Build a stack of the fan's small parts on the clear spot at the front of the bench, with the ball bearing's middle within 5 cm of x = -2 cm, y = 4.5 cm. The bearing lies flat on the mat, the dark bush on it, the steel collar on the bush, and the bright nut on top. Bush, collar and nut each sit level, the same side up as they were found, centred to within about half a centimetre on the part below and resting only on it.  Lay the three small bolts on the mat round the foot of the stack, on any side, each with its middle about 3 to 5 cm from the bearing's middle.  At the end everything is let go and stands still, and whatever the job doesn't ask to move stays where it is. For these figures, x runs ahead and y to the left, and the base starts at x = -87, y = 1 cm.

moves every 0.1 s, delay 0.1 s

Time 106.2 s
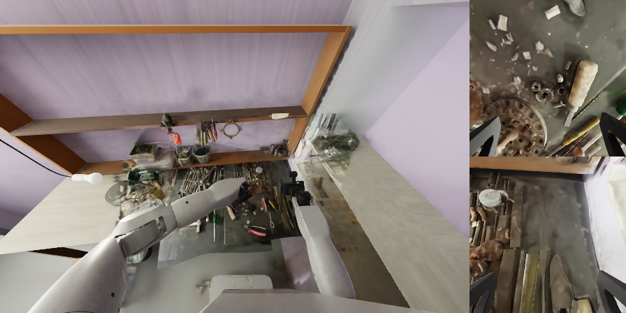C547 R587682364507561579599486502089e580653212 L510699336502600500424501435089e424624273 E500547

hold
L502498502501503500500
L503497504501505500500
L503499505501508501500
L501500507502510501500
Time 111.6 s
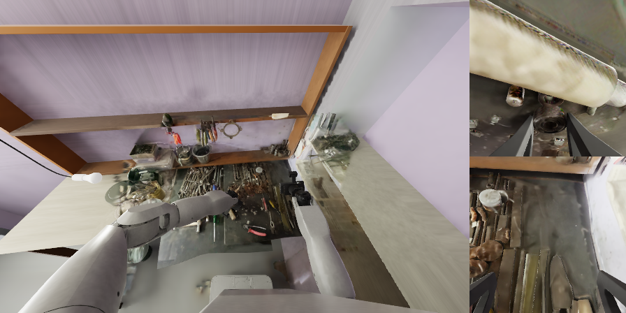C547 R587682364507561579599486502089e580653212 L504729346515597520419501558029e423620277 E500547

L497495501500500500505
L498491501
L498487502
L498484497500497500500
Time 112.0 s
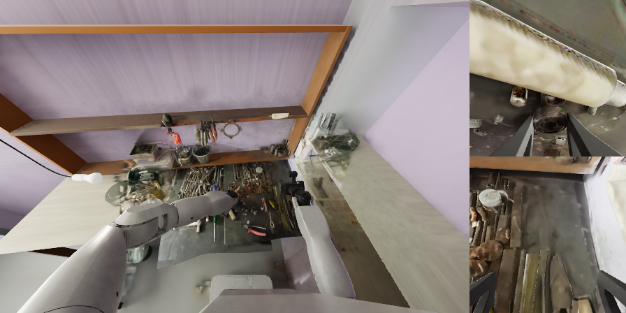C547 R587682364507561579599486502089e580653212 L503728345515597519419501559029e421620277 E500547

L499480493500494500500
L500482487500489499500
L499488481499486499500
L499495473499484499500
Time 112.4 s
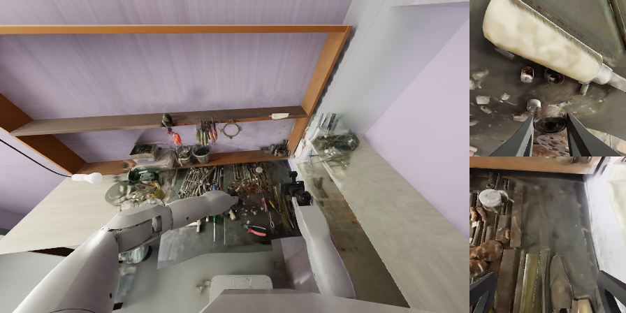C547 R587682364507561579599486502089e580653212 L503720343512597522411500546029e417621273 E500547

L499496470499483500500e490507482
L499497470499482499500e491507483
L499494475500482499500
L498492480501482499500
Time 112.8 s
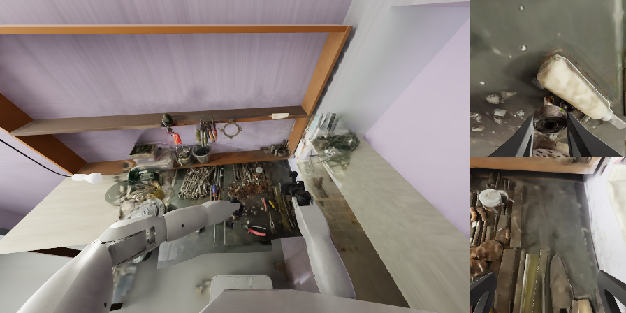C547 R587682364507561579599486502089e580653212 L502719332506597524403500522029e415625265 E500547

L499496475499482499500
L500498473499482500500
L500500473500482500500
L503498474500482499500
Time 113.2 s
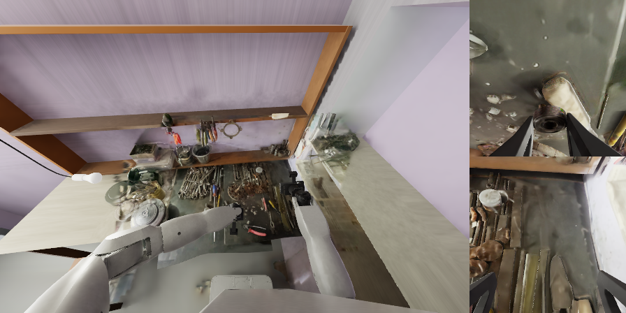C547 R587682364507561579599486502089e580653212 L501718323499597525400500496029e414629258 E500547

L504498474499482499500
L503499475500482499500
L502500475500481499500
L502501474500482499500
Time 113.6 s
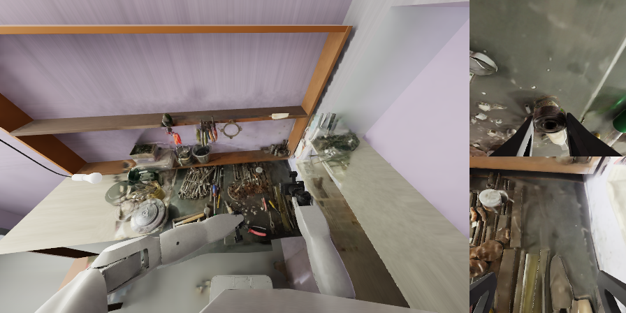C547 R587682364507561579599486502089e580653212 L501718314493597524405500470029e414633250 E500547

L502502474499482499500
L501503478499484499500
L501504481500485499500
L501502489500492500500
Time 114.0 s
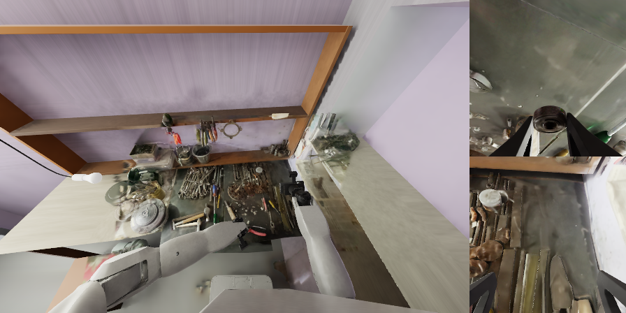C547 R587682364507561579599486502089e580653212 L500720305488597521414501448029e416637244 E500547

L502504495500496500500
L501507499
L500508501501497500500
L499507501
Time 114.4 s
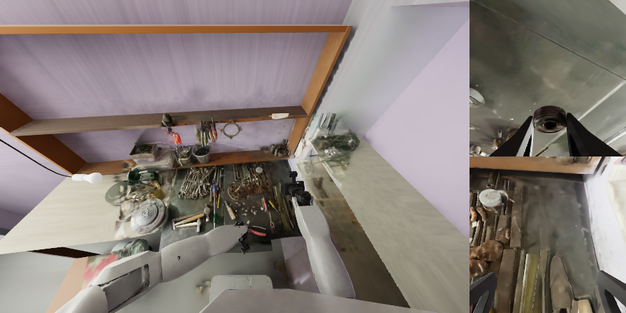C547 R587682364507561579599486502089e580653212 L501723302487597520417500445029e417638242 E500547

L500504500
L501503501
L501504501
L501505501
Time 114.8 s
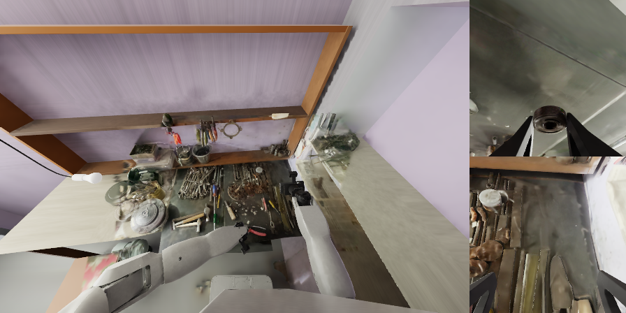C547 R587682364507561579599486502089e580653212 L501725302487597520417500444029e418639241 E500547

L501504501
hold
L501499502
L501498502
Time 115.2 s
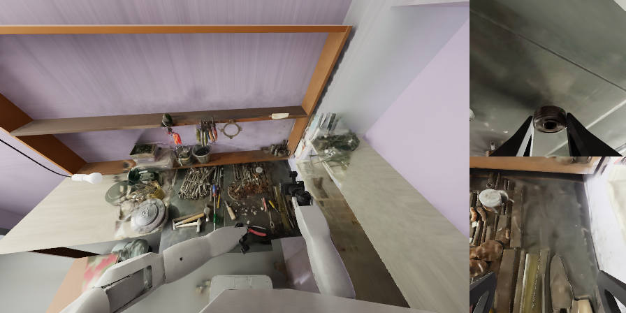C547 R587682364507561579599486502089e580653212 L501727302487597520417501444029e419639241 E500547

L500498502
L500498502
L500498501
hold
L500501502500499500500
L500504503
L501504502
L501503500
L501501499499500499514
L500500499499500499513
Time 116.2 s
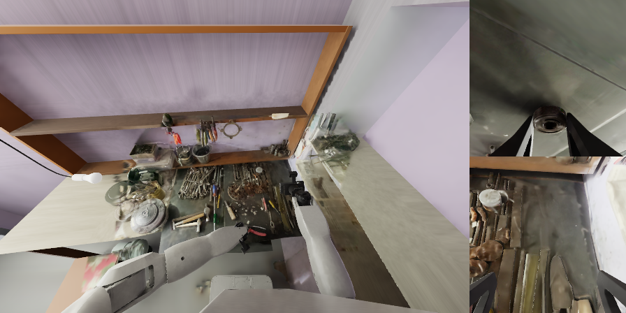C547 R587682364507561579599486502089e580653212 L501729303487597521418501443033e419639241 E500547

L499499500500500500509
hold
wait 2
L498492501
L497484504500499500500
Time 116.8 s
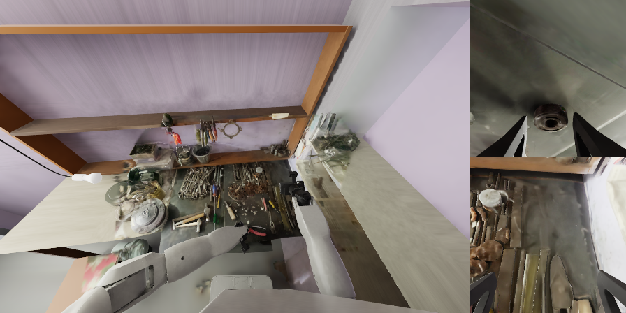C547 R587682364507561579599486502089e580653212 L501728303487597521418501443041e419639241 E500547

L500483508500494500500
L499487511499490500500
L501491513499486499500
L503492514499484498500
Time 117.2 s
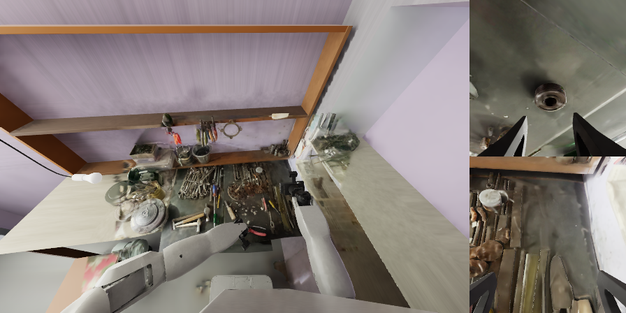C547 R587682364507561579599486502089e580653212 L500723306485597518425501434041e420639242 E500547

L503493515499482498496
L502494516499481499500
L502496516499481499495
L503495517499481498500
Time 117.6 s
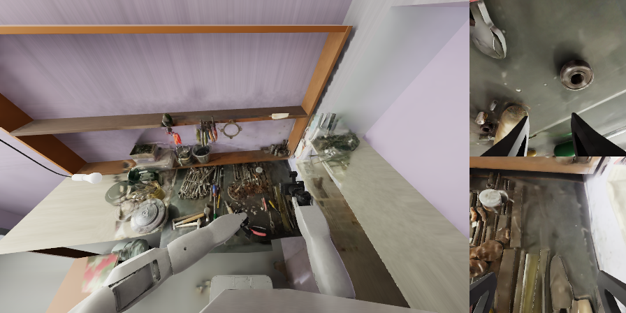C547 R587682364507561579599486502089e580653212 L500720313483598513445502416037e425641244 E500547

L503495519499480498500
L502495520499480499500
L503496519499481499500
L504496518499481498500
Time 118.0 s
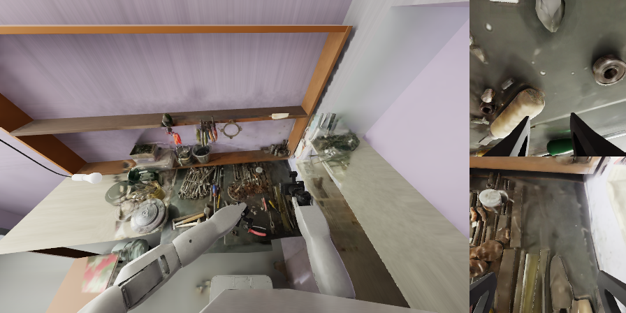C547 R587682364507561579599486502089e580653212 L500720320482598507471501404036e432643246 E500547

L502497518499481498495
L501499516499481498495
L502500515500481498495
L503499517500480498500
